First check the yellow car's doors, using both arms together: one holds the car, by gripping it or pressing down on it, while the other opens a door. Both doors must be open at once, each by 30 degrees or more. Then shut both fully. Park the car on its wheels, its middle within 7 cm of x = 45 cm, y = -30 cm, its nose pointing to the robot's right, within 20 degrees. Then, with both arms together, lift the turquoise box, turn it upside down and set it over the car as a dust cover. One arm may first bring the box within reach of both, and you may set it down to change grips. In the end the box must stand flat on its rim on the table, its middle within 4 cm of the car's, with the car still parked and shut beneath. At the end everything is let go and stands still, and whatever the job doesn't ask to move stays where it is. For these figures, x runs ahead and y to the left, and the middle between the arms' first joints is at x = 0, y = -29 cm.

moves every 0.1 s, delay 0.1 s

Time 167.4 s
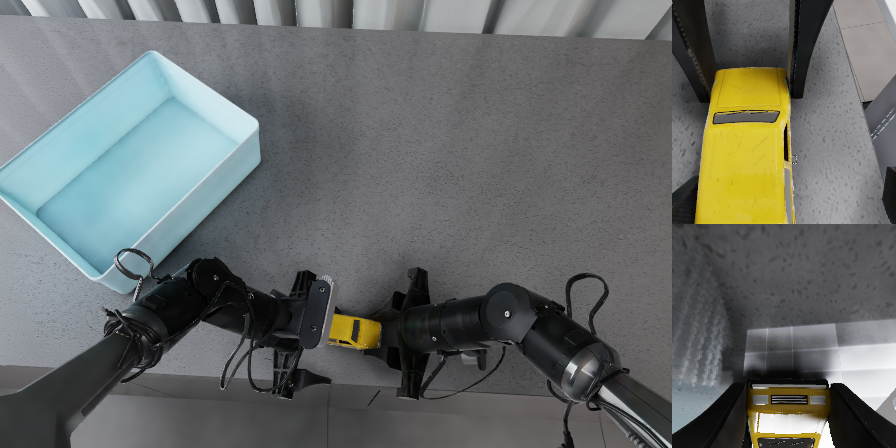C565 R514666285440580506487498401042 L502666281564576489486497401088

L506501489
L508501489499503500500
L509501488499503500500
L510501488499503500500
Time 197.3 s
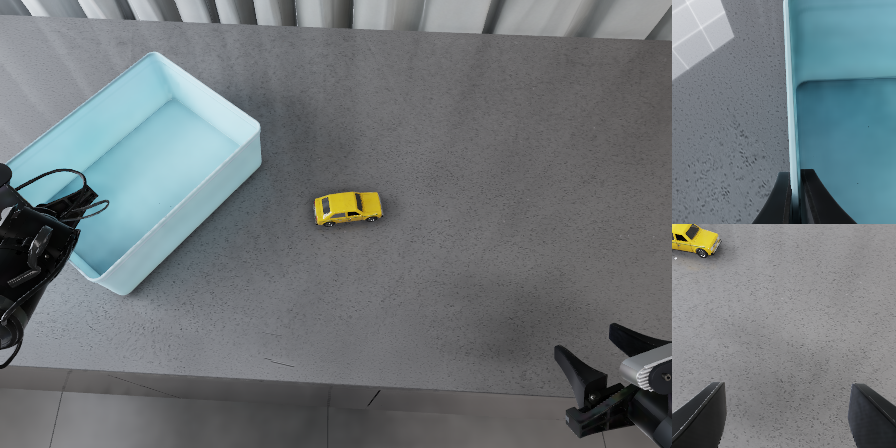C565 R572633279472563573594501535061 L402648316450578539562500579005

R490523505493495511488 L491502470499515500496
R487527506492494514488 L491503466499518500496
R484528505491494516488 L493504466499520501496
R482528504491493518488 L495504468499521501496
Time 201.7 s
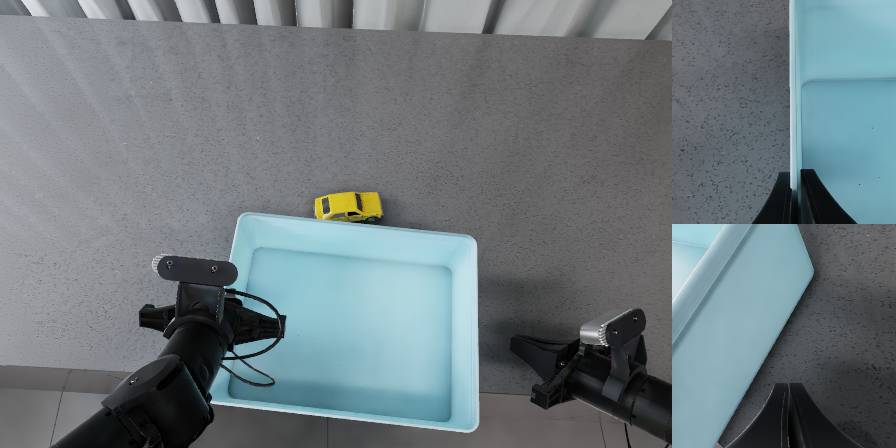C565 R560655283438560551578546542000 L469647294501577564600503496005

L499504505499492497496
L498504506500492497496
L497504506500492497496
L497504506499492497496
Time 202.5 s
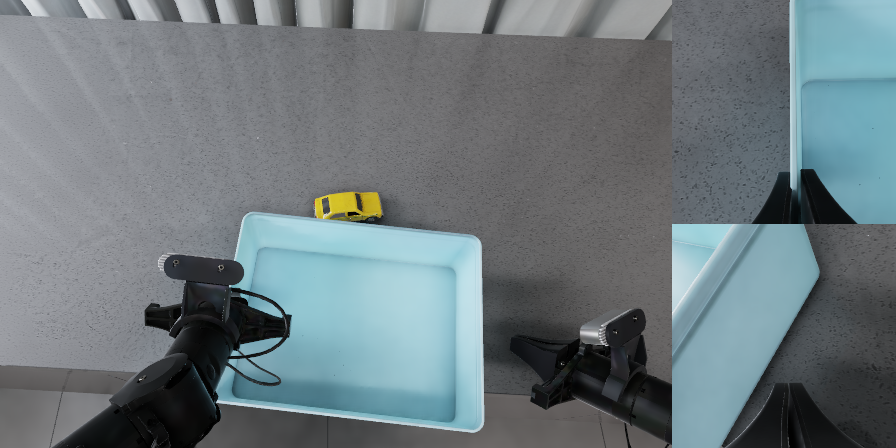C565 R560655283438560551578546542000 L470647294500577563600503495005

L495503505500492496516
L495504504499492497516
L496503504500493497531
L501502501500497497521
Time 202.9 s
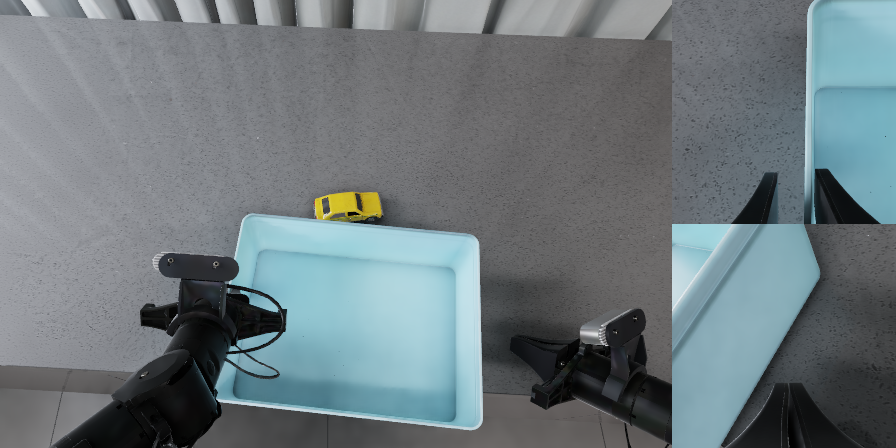C565 R560655283438560551578546542000 L468647295497577563600504500019

L503499500500499497512
L503497499
L503490497
L503483494
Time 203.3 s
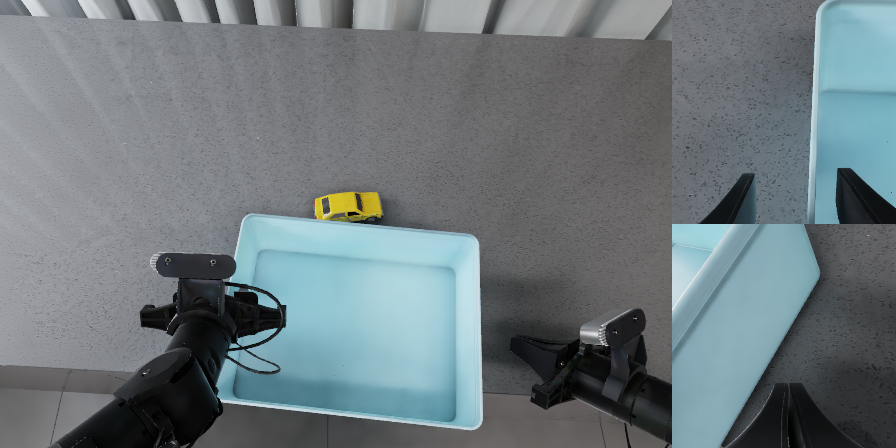C565 R560655283438560551578546542000 L468647296496577564600502504041

L498476489498501498475
L492471485497501497475
L483473478495502495481
L476477474494502493493
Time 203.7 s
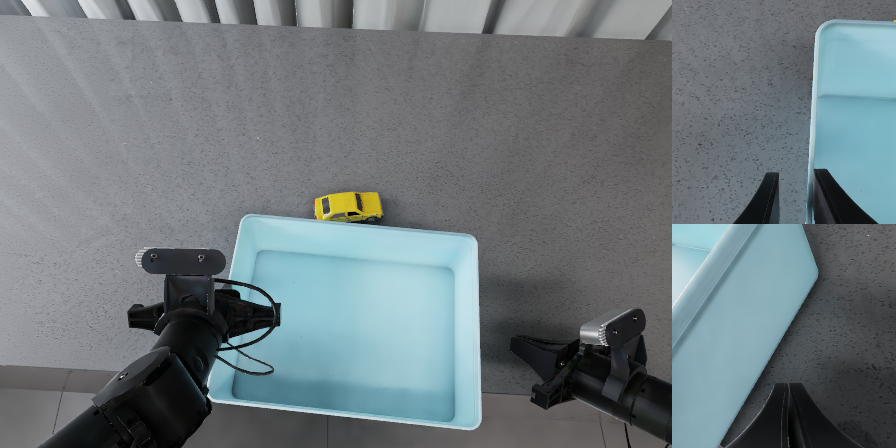C565 R560655283438560551578546542000 L466640294497578562600500504016

L479484477494502493500
L481490475494504491500
L481493472493506488500
L484495473494507488500
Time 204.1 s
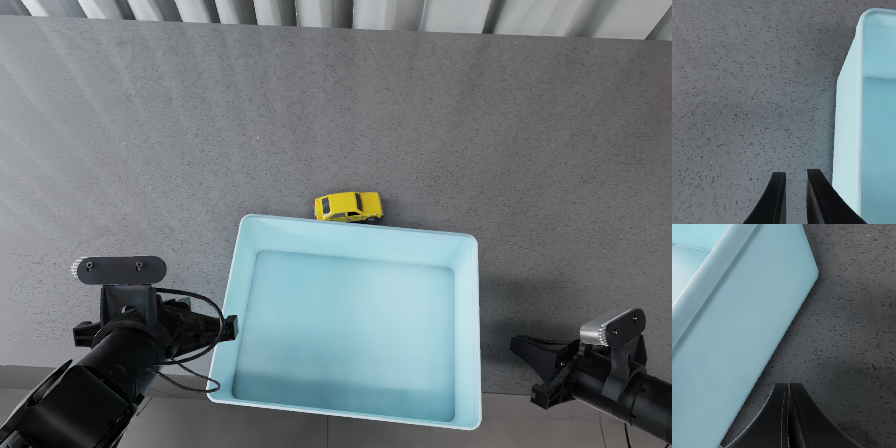C565 R560655283438560551578546542000 L457634286502582557600493506011

L492502471494511486500
L499506471495514482500
R499500498500501501500 L509509478498517479500
R498500497 L519509486502518476500
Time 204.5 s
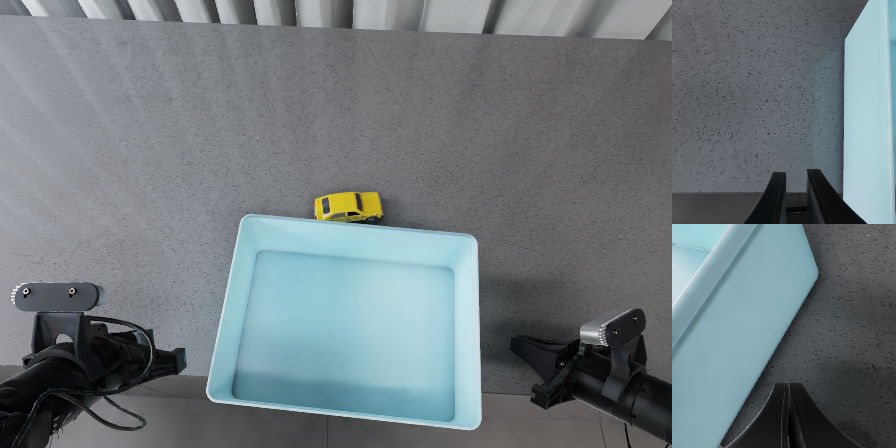C565 R560655283438560551578546542000 L449635277517586549598481500011

R495501493498502502500 L526507498506516474500
R492502489497502502500 L527505507509514473500
R490504486496504503500 L527503514511510473500
R489505484496505503500 L525503517512508473500
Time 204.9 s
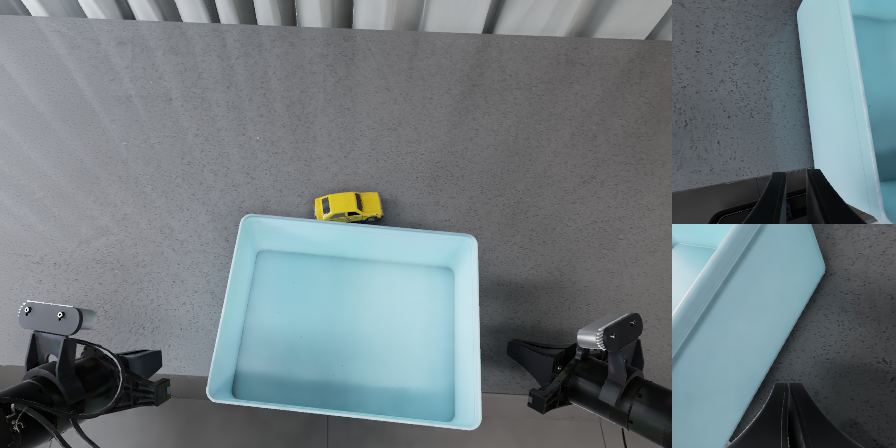C565 R558655281437559550578548541000 L452639273541579546591462485011

R490506484496505503500 L524508516510505476500
R490506485496506503500 L523512515509503478500
R490505486496506504500 L522517511507501483489
R490505486495507504500 L520522509506499486489
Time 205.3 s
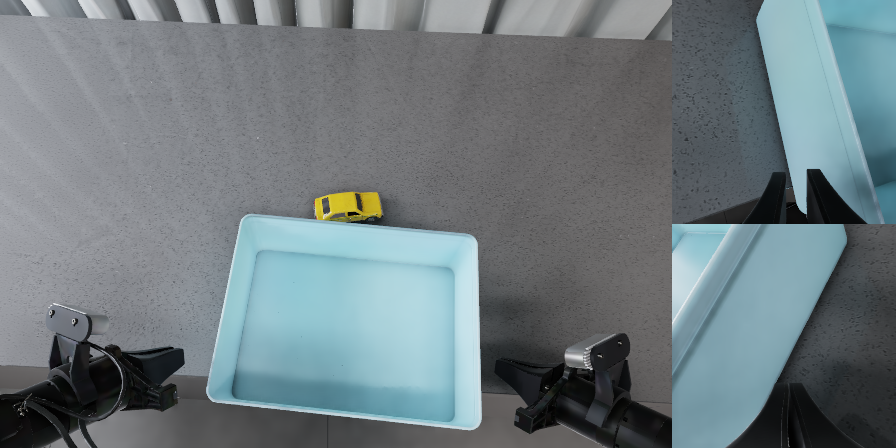C565 R554656276437560549578551537000 L456644275555569547583451475011

R491504488496507504500 L518522507504497489500
R493504490496507504500 L519520505503497489500
R496504494497506503500 L517512505502497490500
R498503496498505502500 L514507505502497490500
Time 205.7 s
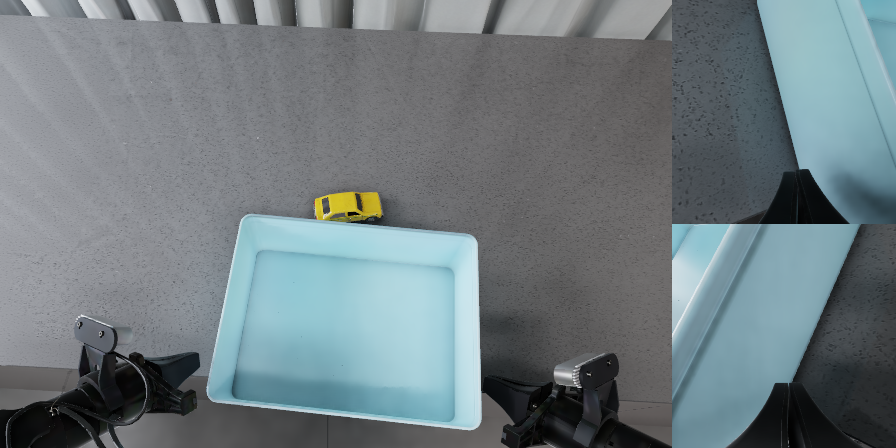C565 R550658270437560549577555532000 L459655275557565550582449473000

R498502500499505501500 L514500505501497490500
R497502502499504501500 L516496505501498490500
R494502503499504501500 L520494504501498490500
R492501503499504501500 L522493504500498489500
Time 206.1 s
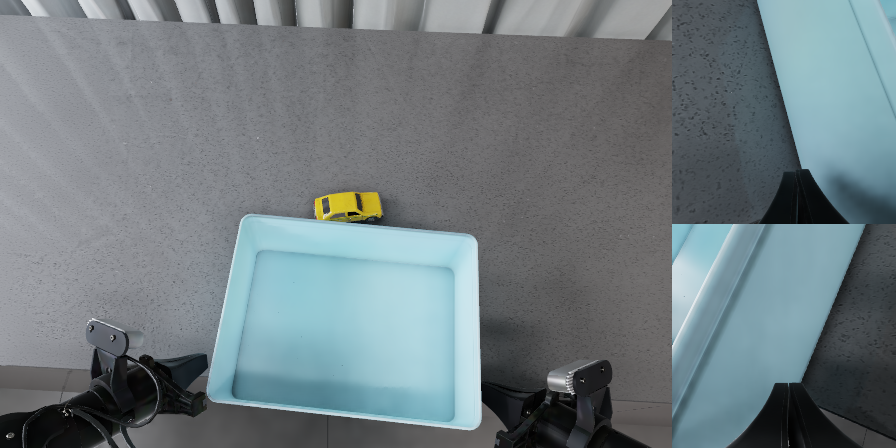C565 R548658268436560549576556531000 L461657276557565551582450472000

R491501501499503502500 L524492501499499488500
R491499499499502502500 L524491498498500487500
R491498497498500503500 L525490495497501486500
R492498495498499504500 L524490493496502485500
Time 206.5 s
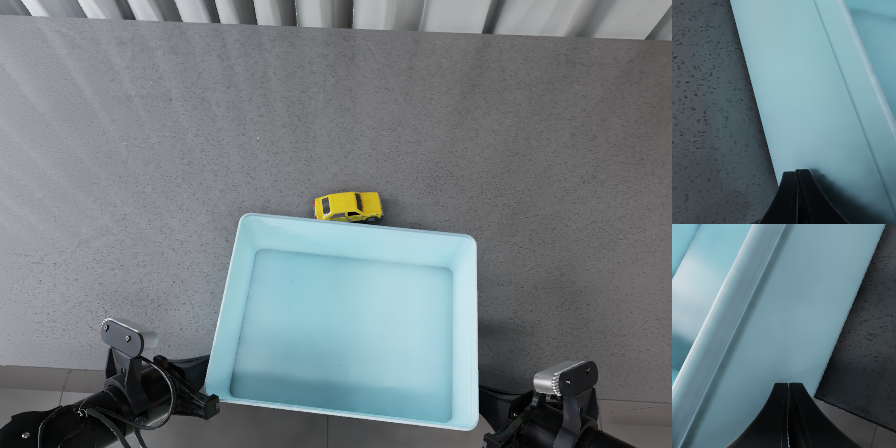C565 R544658267435559547575558532000 L465657275559564549580449469000

R493497496498499504500 L522491494496502486500
R492497494498497504500 L525489491496504485500
R490496492498496504500 L527488489496505484500
R488495490498495505500 L529487487496506483500
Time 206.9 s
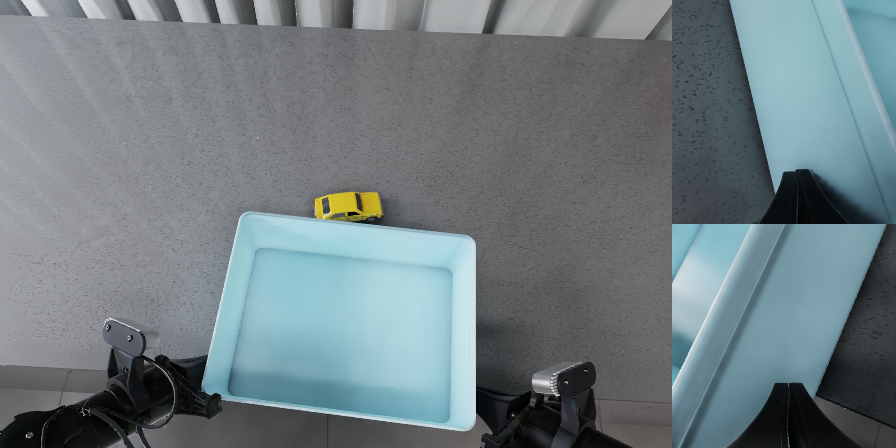C565 R543658267434559547575559531000 L466657275559564550581449470000

R486494489498494506500 L531487486496507483500
R485494487498493506500 L533486484495508482500
R483493485497493507500 L535486482495509481500
R483492486498493506500 L535486481494509481500
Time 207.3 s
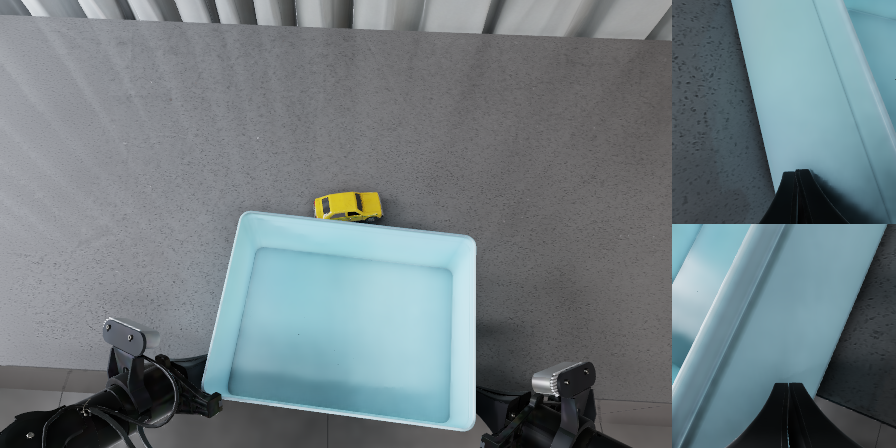C565 R543658267434559547575559531000 L465657276558564550581449471000

R484493486497493506500 L535485481494510481500
R484493486497493506500 L535485481494510481500
R485493486497492506500 L536485480495510481500
R485493486498492506500 L536485480495510481500
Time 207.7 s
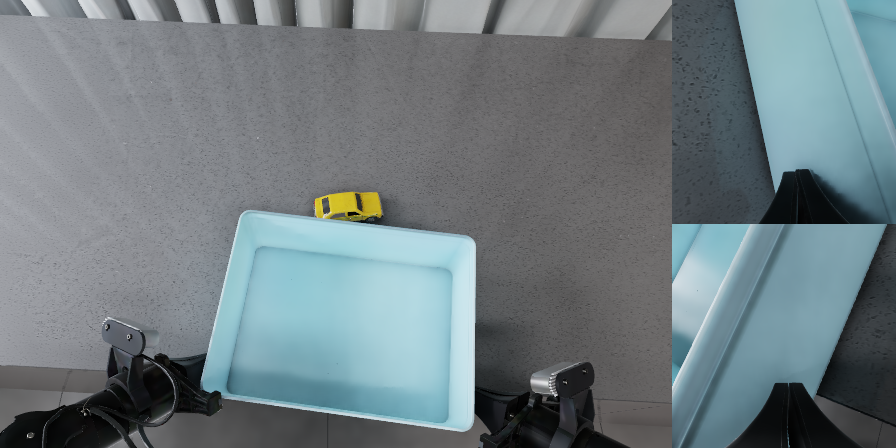C565 R543658267434559547575559530000 L465657276558564551581449471000

R485493486498492506500 L536486480494510481500
R485493486498492506500 L536486480494510481500
R485493486498492506500 L536486480494511481500
R485493486498492506500 L535486480494511481500
R483489488499492506500 L535483478495510481500
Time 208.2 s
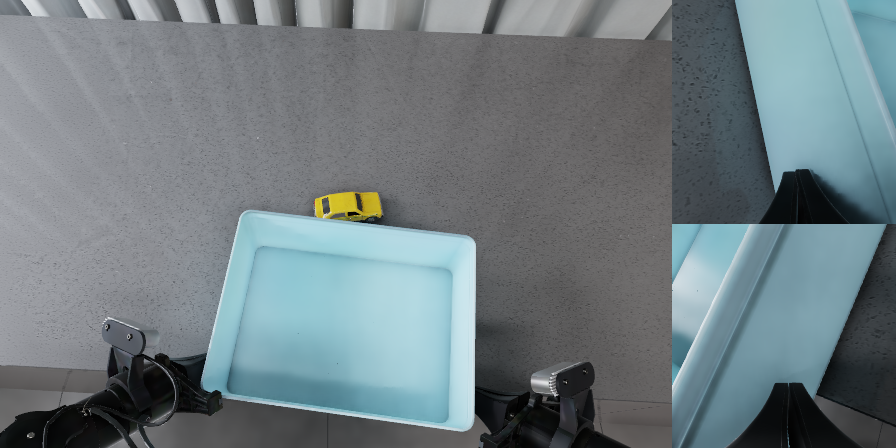C565 R543658267434559547575559530000 L465657276558564551581449472000

R482486490500492506500 L535479475496510481500
R481479492502492506500 L535473474498510481500
R481472494503492506500 L536466473500511481500
R481463497506492506500 L537458473502513481500
R481459497507492505500 L539453473503514481500
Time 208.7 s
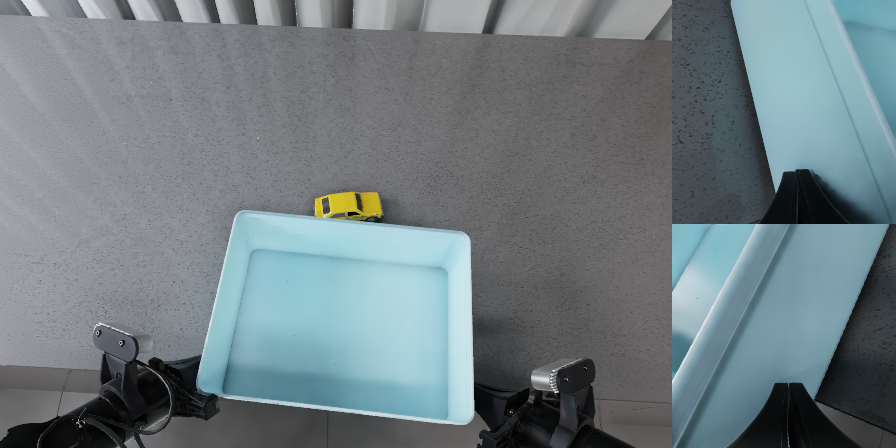C565 R542655269434558549575559531000 L464654275556562555583451472000

R481456498508492505500 L540450473503515481500
R481455498508492505500 L541449473503516482500
R481455497508492506500 L543450475503517482500
R482454495508492507500 L544450478503518482500
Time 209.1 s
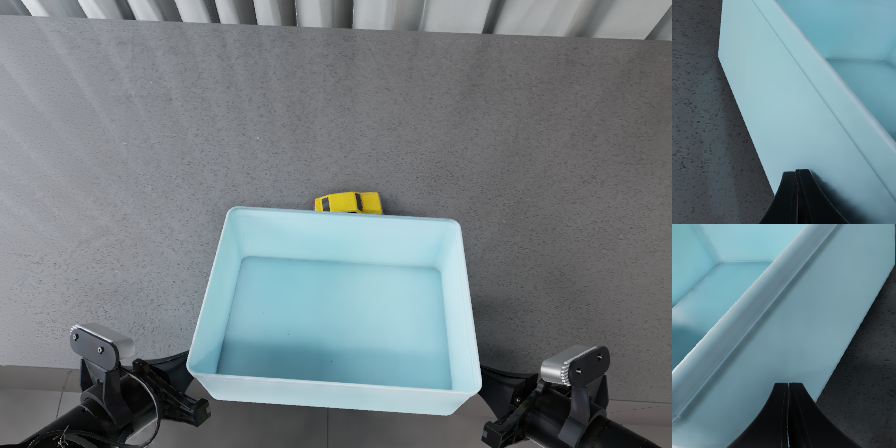C565 R542645273435554554575554537000 L464644275554557562584455469000

R482454495509491507500 L545451480504519481500
R482453494510491508500 L546450481506519481500
R481454494511490508500 L546450483507520482500
R479454493512489509500 L546449485509519481500
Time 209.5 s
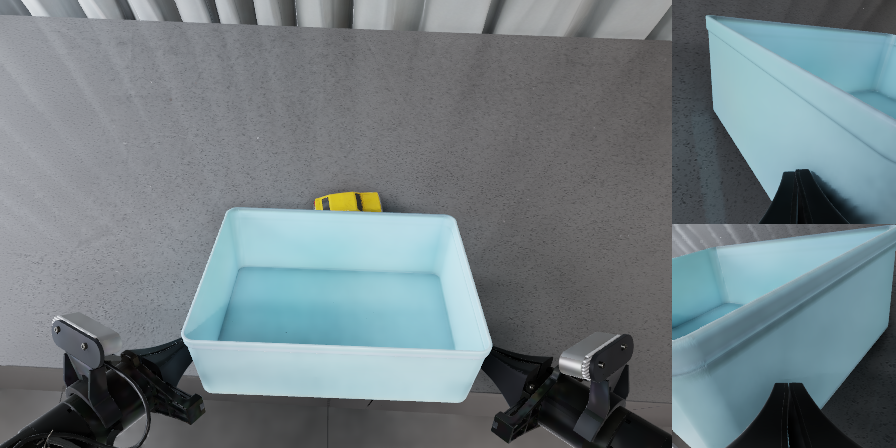C565 R543635277436547560576548543000 L464634277554552566584459463000

R478455493508490512500 L545450487506517479500
R477455492504491515500 L544453487502516477500
R476459492496493518500 L544457487495514473500
R475464491489493520500 L543461487488513470500
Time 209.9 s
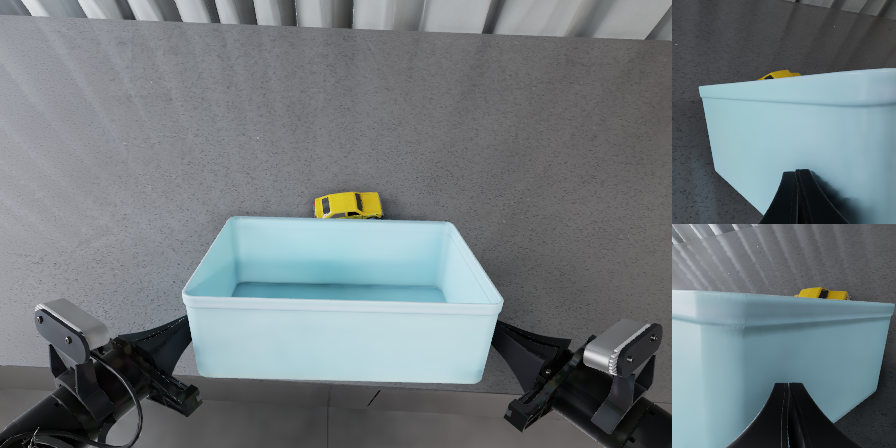C565 R544625281436538567576545547000 L466624281555542572583461459000

R475468490483494522500 L543465487483511467500
R475471489481494523500 L543466487481511467500
R474473489480495523500 L543468487480510467500
R474475488480494522500 L543469487480510467500
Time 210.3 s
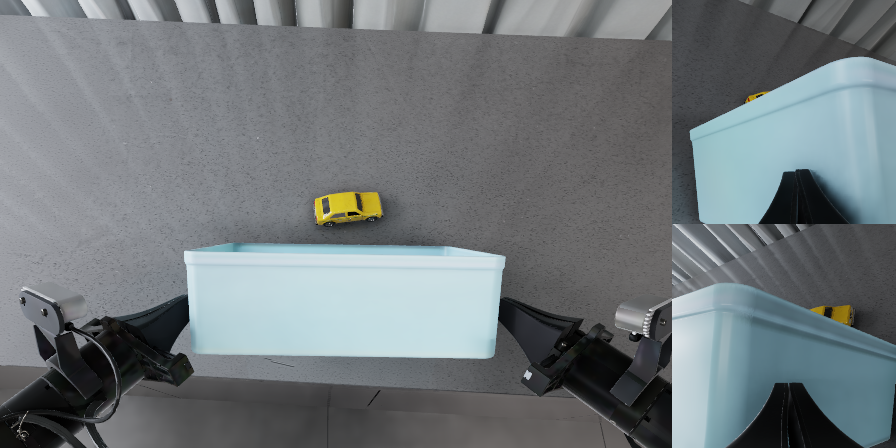C565 R545619285436536568572561535000 L466619284556540573578446470000

R473476488479494521500 L543472486479511468500
R473478487479493521500 L543475486478511469500
R473480487479494520500 L543478486478511470500
R473482488479494520500 L544480486477512471500
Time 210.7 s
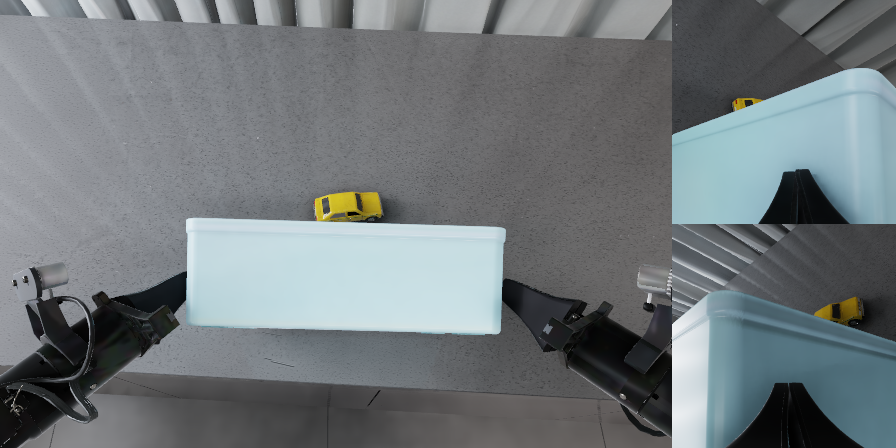C565 R545615289436537567559580513000 L466614289556540573565424491000

R474483490479495519500 L545481485477512472500
R475483490479495519500 L546481484477512472500
R475483490479496518500 L546481484478511472500
R474483490479496518500 L546481484478510471500
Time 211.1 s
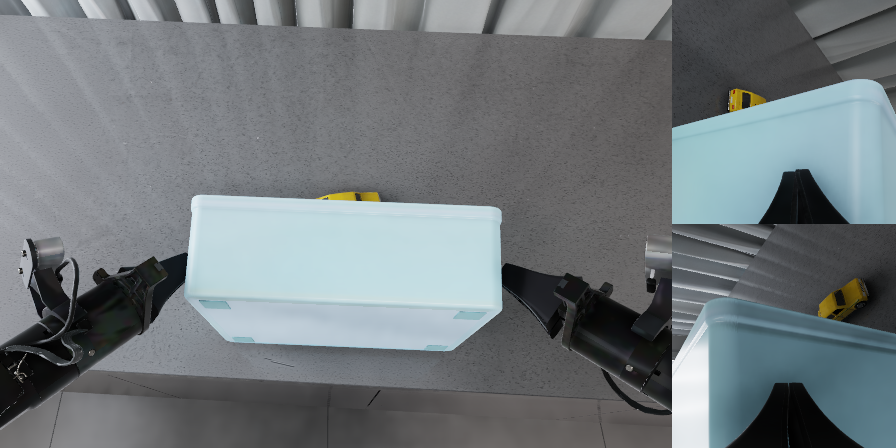C565 R545614293435540564546589491000 L466613294556544570551415513000

R474484491479497518500 L547481484478510471500
R474485491479497518500 L547481485478509472500
R474485491479498518500 L548481485478509472500
R473485491479498518500 L548481485478509472500
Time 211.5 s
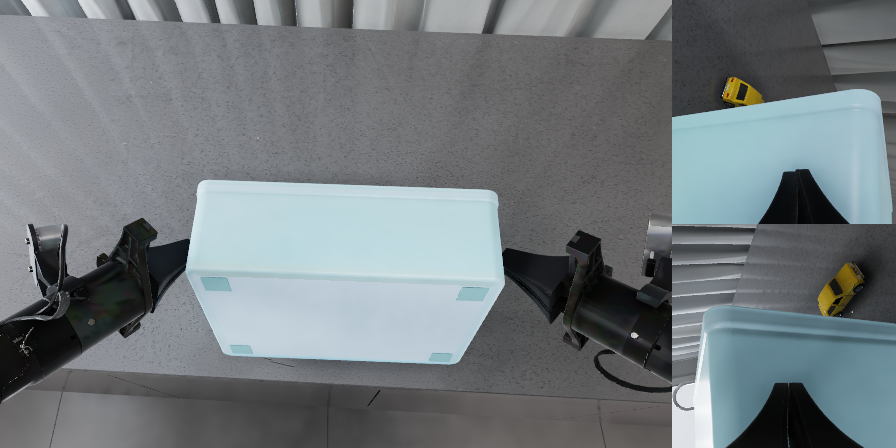C565 R545614296434544561530590468000 L466613298556547568533412533000

R473483491480498518500 L548481485477509471500
R472482492480498518500 L548481485477508471500
R472481492482498518500 L549480485479508472500
R472481491484498516500 L548479485482509474500
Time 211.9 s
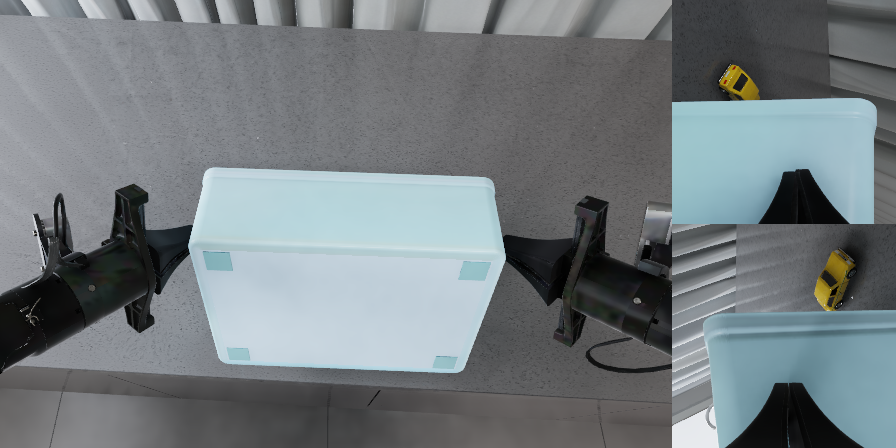C565 R545614300434548558513584447000 L466613302557550565514416553000

R472481490487497514500 L549478484485510476500
R472480488492495512500 L549479480488512479500
R472479488493495512500 L548479479489512479500
R472479489493495513500 L548480480488512479500
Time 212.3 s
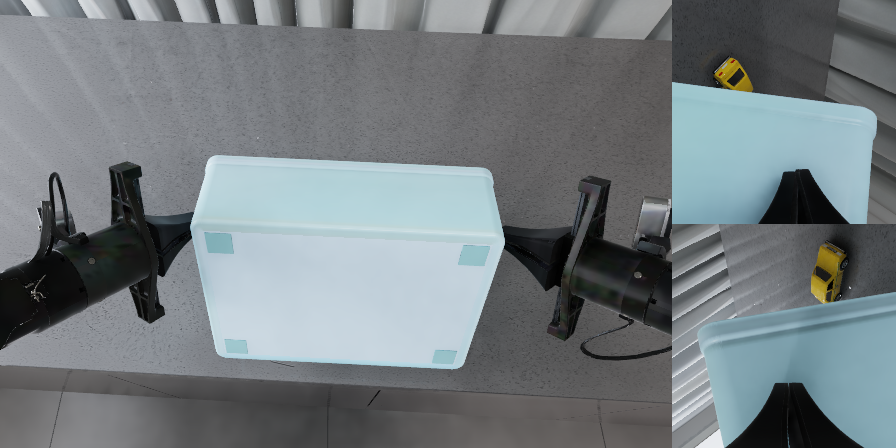C565 R545614303434550556502576435000 L467612305556552564501422562000

R472479489493496513500 L549480480488512479500
R472479487494495512500 L549479479489512479500
R472479486495494511500 L548478479491512479500
R472480484497493509500 L548477477493513480500
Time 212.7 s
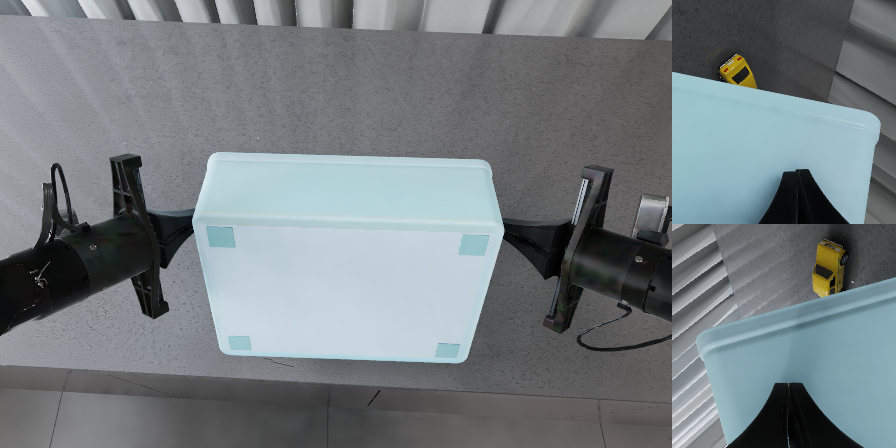C565 R545613305434551555494570429000 L467613307556554562495427568000

R472480483499492508500 L548477476495514482500
R471480482500492508500 L548477475496514482500
R471479482501492508500 L548477475497514483500
R471479482501492508500 L548477475497514483500
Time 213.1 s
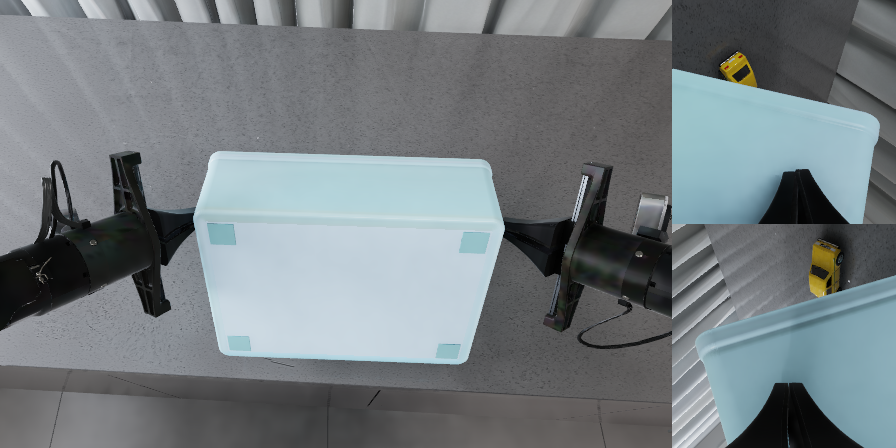C565 R545614305434552554493568427000 L467613307557555562493429570000

R471479482502492508500 L548477475497514483500
R471479483502492508500 L547477476497514483500
R471479483502492508500 L547477476498514483500
R470481485501492509500 L548478478496514481500
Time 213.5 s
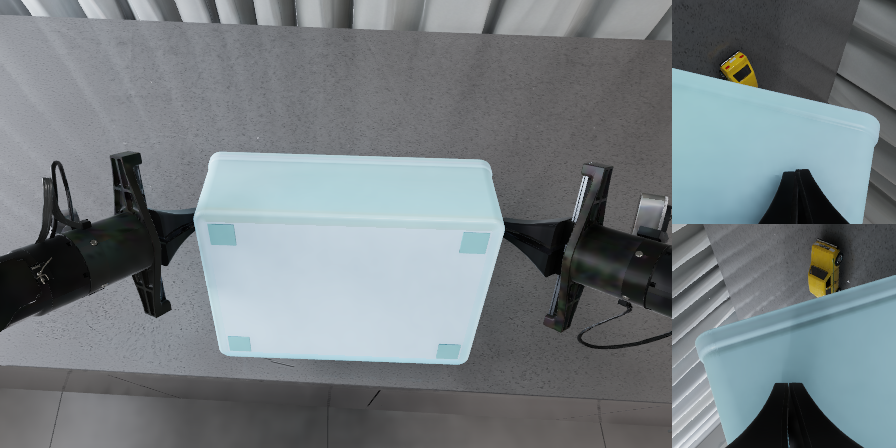C565 R545614305434552554493568427000 L467613307557555561492429570000

R470482488499492511500 L548480481495514480500
R469487494496493513500 L549484486492513477500
R468489500493494516500 L550487490490512474500
R466491506491495519500 L551489495487511471500
R465491509489495522500 L551490498486511469500
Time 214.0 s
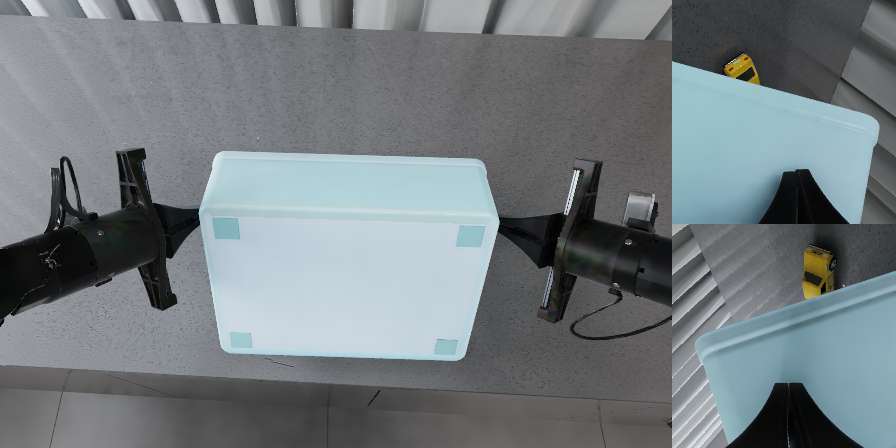C565 R545618309433553551489562422000 L467617310558556559487435575000

R464490510489495522500 L552490500486511469500
R463490510490495521500 L553488500487512469500
R463491510493493517500 L555488500489513472500
R463490510496492514500 L556488501491514475500
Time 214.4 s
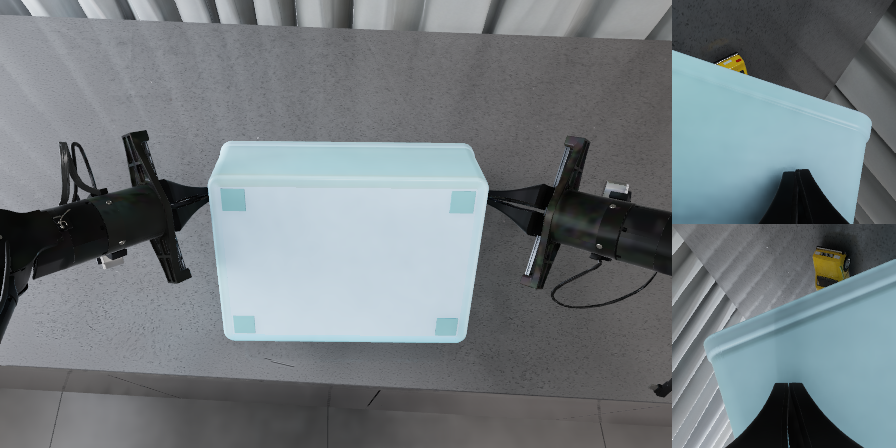C565 R545623319428548550475549416000 L467622319563553557473446580000

R463489510499492510500 L555487502495515479500
R463488510502491508500 L555485504498515481500
R463487510504491507500 L553484505500515482500
R463485510505491506500 L553483506501514483500
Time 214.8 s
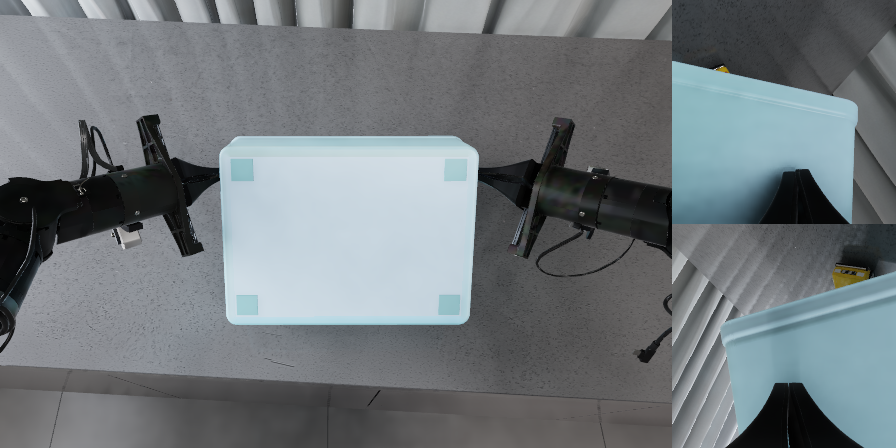C565 R545629330427548549470542415000 L467628329565553555469453582000

R463485509507490505500 L552483506503514484500
R462484509508490505500 L551482507505514485500
R462485508511488503500 L551482507508515487500
R463485508514488502500 L550482508510516488500
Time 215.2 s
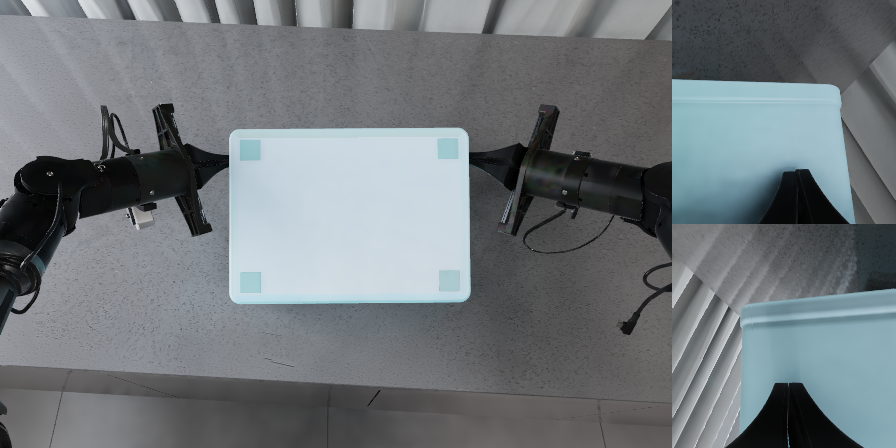C565 R546636340427548549470543415000 L467635338566553553470453583000

R462485506514487500500 L550483507510516489500
R462486505514487500500 L550483506510516490500
R462486503509487500500 L550483503506514489500
R462487501506488501500 L550483502503513488500
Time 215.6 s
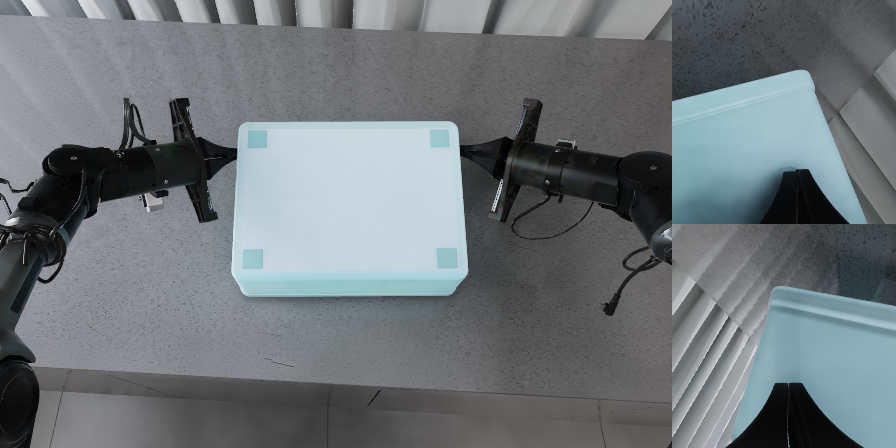C565 R545644348427548549476549416000 L467644346567554552478448582000

R462486499501489502500 L551483500499511487500
R462485495499490503500 L551482497497511486500
R462478489500490503500 L551475490498511486500
R462476486500490504500 L551473487498511486500
